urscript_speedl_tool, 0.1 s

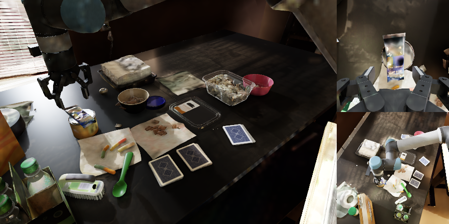R -289 337 548, 0 100 0, 70 0 72, 66. Camera 473, -2 58 81, 100 3 0

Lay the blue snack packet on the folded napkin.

speedl(in_tool([0.000, 0.000, 0.000, 0.00, 0.00, 0.00]), a=5)
rq_move(57)
